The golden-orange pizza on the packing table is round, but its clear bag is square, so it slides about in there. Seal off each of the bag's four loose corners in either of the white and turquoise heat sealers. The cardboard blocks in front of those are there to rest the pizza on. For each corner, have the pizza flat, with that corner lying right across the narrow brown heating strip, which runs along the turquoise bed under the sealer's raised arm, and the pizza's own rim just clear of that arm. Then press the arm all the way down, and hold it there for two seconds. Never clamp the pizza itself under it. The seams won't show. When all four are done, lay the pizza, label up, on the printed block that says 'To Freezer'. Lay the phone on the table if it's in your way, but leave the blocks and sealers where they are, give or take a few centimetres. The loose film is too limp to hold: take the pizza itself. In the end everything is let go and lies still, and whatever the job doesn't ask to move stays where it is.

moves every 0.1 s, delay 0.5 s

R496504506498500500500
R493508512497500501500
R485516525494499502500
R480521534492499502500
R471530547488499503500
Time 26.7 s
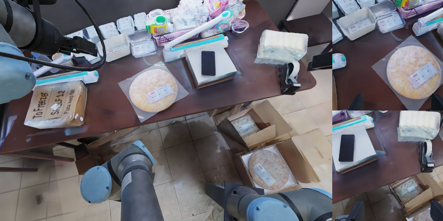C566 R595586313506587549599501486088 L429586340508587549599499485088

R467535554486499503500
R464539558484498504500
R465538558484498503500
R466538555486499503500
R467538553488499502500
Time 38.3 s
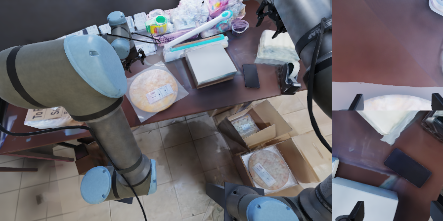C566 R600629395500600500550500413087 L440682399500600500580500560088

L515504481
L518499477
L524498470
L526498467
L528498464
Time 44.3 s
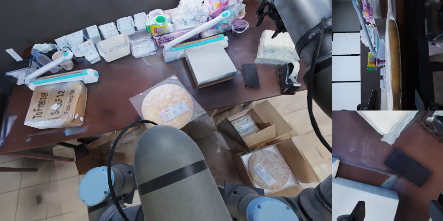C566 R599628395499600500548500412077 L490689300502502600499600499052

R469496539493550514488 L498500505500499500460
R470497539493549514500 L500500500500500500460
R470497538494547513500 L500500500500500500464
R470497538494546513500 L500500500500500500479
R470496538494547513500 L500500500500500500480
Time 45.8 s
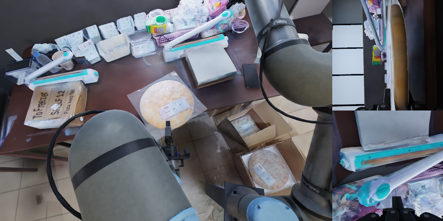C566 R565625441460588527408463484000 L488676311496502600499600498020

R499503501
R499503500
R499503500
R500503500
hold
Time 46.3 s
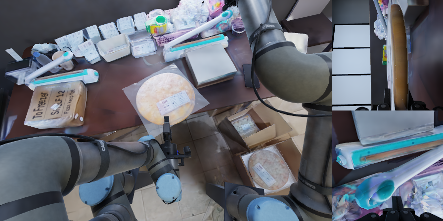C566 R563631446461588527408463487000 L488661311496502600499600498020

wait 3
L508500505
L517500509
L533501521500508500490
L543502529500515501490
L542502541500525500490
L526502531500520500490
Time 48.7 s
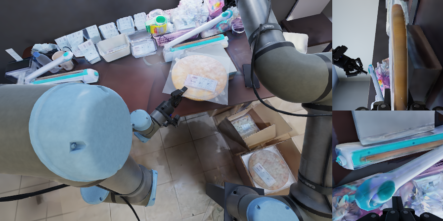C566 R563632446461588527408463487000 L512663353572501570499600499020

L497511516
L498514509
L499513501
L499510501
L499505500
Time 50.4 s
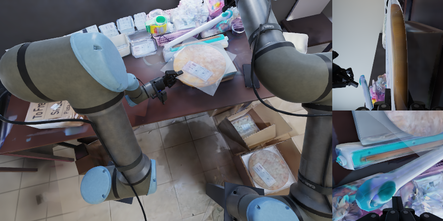C566 R564633446461588527408463487000 L509670379588502548499600499024

R506537498
R503523499
R502516499
R501508499
R501506499
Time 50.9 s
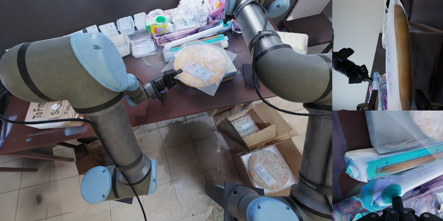C566 R569651446461588527408463487000 L509670379588502548499600499052

R500504499
R500502499
R500502499
R500502499
R500502499
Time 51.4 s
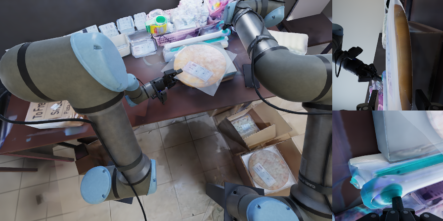C566 R571660446461588527408463487000 L509670379588502548499600499052

R500502499
R500502499
R500502499
R500502499 L499500502500501500500
R500502499 L499500503500502500500
R500502499 L496501508500505500500
R500502499 L495502510500507500500
R500502499 L493502516500510500500
R500502499 L494502518500511500500
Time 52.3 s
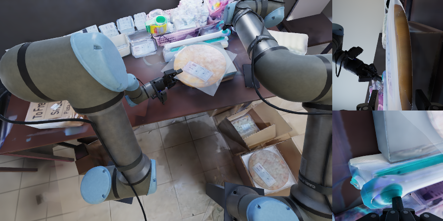C566 R571660446461588528408463486000 L509670379588502548499600499052

R500502499 L494502521499512500500
R500502499 L495502520499512500500
R500502499 L497502520500512500500
R500502499 L498502521500512500500
R500502499 L500502521500512500500
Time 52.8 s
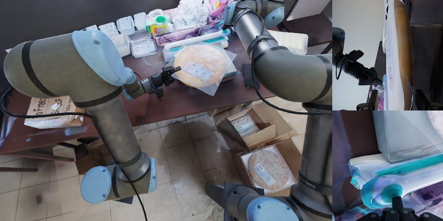C566 R571660446461588528408463486000 L507670383592501538498600500052

R500502499 L502502521499513500500
R500502499 L504502517499511500500
R500502499 L504502515499510500500
R500502499 L503502509499506500500
R500502499 L503503506500504500500
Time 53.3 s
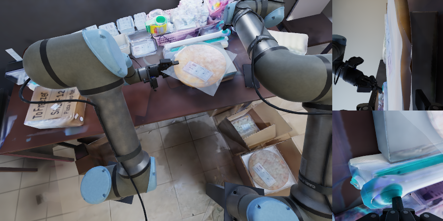C566 R571660446461588528408463486000 L505670393598501520498600501052

R500502499 L502502501
R500502499 L501502501
R500502499
R500502499
R500502499
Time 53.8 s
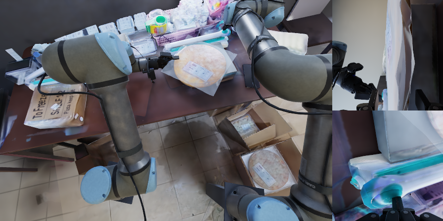C566 R571660446461588528408463486000 L505670400600502505498600500052

R500502499
R500502499
R500502499
R500502499
R500502499
R499493499 L501500500500500500460
R498483500 L501500500500500500460
R494466501 L501500500500500500460
R491453501 L500500500500500500464
R487448500 L500500500500500500479
R486448500 L500500500500500500480
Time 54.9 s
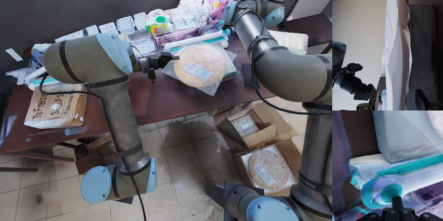C566 R571660446461588527408463487000 L506670401600502504498600500052

R487458500 L500494500499500500481
R489467500 L500489500498500500481
R493483499 L499484498498499500490
R496491500 L499483497498497500490
R499497499 L498488489499490500490
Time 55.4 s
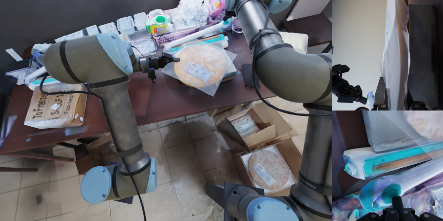C566 R567643446461588527408463487000 L506670401600502504498600500019

R499497500 L498494483500483500490
L501497469500475500490
R499498500 L504497461500471500490
L509497453500468500490
L512497454501468500490
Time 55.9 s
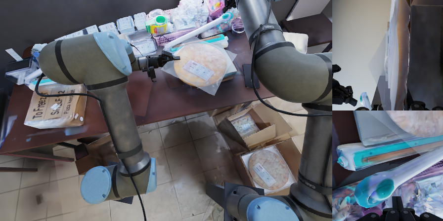C566 R564633446461588527408463487000 L506666400600501507499600497019

L514497458501468500490
L514497462501468500490
L514498470500468500490
L513498477500468500490
L512497486501468500490
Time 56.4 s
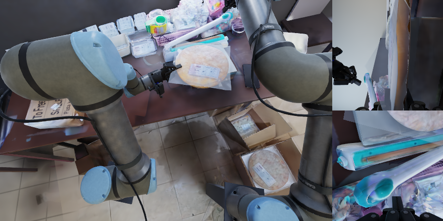C566 R564633446461588527408463487000 L508665384588502547500600496019

L512497491501468500490
L514497496501468500490
L516499497500468500490
L517499497500473500490
L516500496500477500490
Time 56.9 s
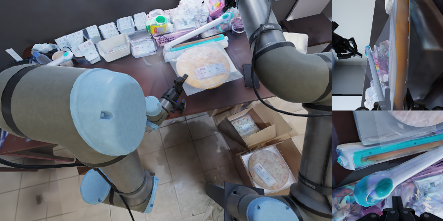C566 R564633446461588527408463487000 L514665369553502585501600497019

L511505497500486500490
L507510498500492501490
L502514499500497502490
L502514500
L500510500
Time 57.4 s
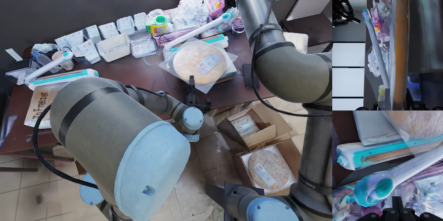C566 R564633446461588527408463487000 L521665367507502600502600498019

L500504500
hold
hold
R503507500 L499500498
R505514500 L499500495
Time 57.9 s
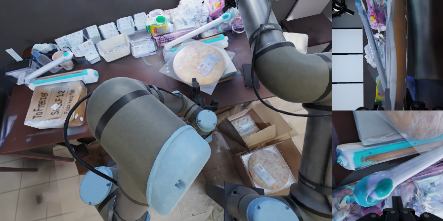C566 R564633446461588527408463487000 L524669366496502600500600498019

R510529500 L499500495
R513539501 L499499498
R514549500 L500498500500500501534
R513553499 L500499500500500501534
R509544498 L500499500500500500534
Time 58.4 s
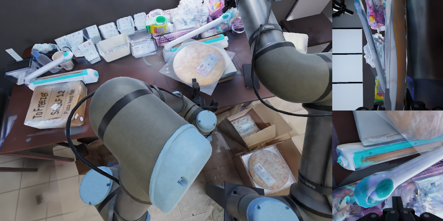C566 R564634446461588527408463487000 L524670366496502600500600498019

R506534499 L500499500501500499523
R503522499 L498499501500502500511
R502517499 L496499501500504501500
R502511499 L490499504500510500500
R502510499 L487499506500514500500
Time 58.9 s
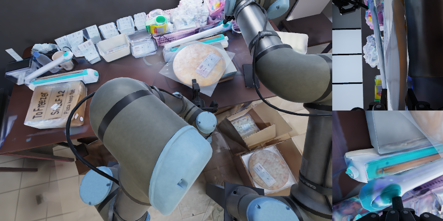C566 R569652446461588528408463486000 L523671365496502600499600498035

R501508500 L481499510500520500500
R501506500 L480500512500522500500
R501505500 L479500515500524500500
R501504499 L481500516500525500500
R501504499 L482500517500525500500
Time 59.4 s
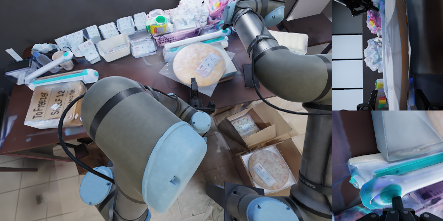C566 R570659446461588528408463486000 L521670366504501600499600499052

R501504499 L482500518500525500500
R501504499 L485500520500524500500
R501504499 L486500521500524500500
R501504499 L489501522500525500500
R501504499 L489502522500525500500
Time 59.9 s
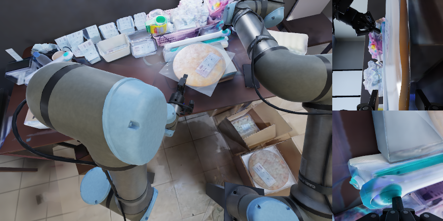C566 R570660446461588528408463486000 L513670372540502592499600499052

R501504499 L492502523500525500500
R501504499 L493502523499524500500
R501504499 L496502524499525500500
R501504499 L498502524499525500500
R501504499 L501502523500525500500
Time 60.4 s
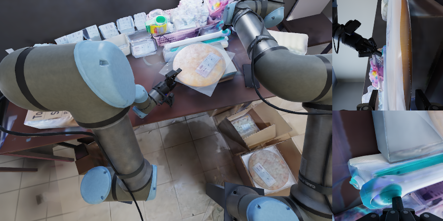C566 R570660446461588528408463486000 L506670381573501569499600500052

R501504499 L502502523500524500500
R501504499 L503502519500521500500
R501504499 L503502517499518500500
R501504499 L503502510499512500500
R501504499 L503502507499509500500
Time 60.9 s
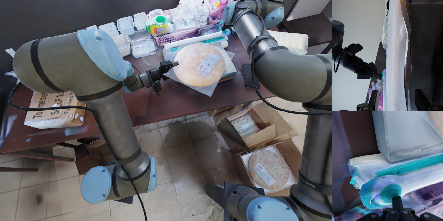C566 R570660446461588528408463486000 L504670393594501534499600500052

R501504499 L502502502500504500500
R501504499 L501502501
R501504499 L500502499
R501504499
R501504499
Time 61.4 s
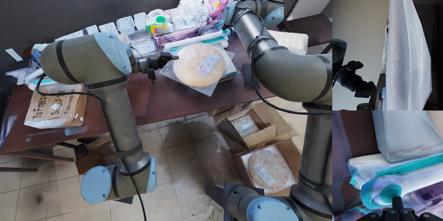C566 R570660446461588528408463486000 L505670401600501506499600500052

R501504499
R501504499
R501504499
R501504499
R501504499
R500494499 L500500500500500500460
R499484500 L500500500500500500460
R495466501 L500500500500500500460
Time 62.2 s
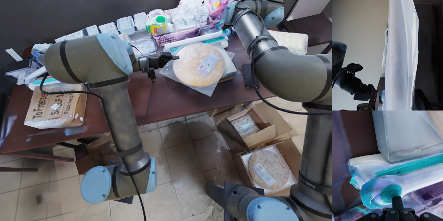C566 R570660446461588528408463486000 L506670401600501504498600500052

R492455502 L500500500500500500465
R488450501 L500500500500500500479
R487451500 L500500500500500500480
R488461499 L500494500499500500481
R490469499 L500489500498500500481
R494485500 L499484499498498500490
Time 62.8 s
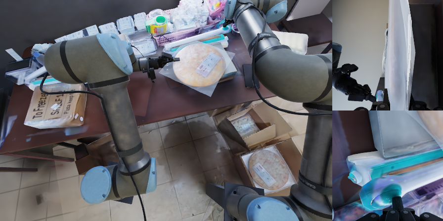C566 R569652446461588527408463487000 L506670401600501504499600500021

R497493500 L499482497498496500490
L498488489499489500490
L498493482500484500490
L501497469501476500490
L505496461501471500490
